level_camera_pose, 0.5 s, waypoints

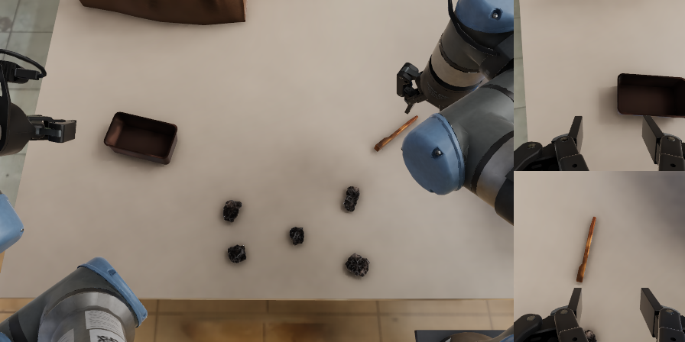R 281 696 407, 7 99 11, 79 1 -62, 53. L -332 675 381, 15 84 53, 98 -6 -20, 55. Camera 854, 0 92 40, 100 0 0
R570674352507599511579501438053 L417669345515584553598494480055

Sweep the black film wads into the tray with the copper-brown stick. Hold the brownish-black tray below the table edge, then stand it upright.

R559698355500600500562500421040 L424688345520582554596493474044
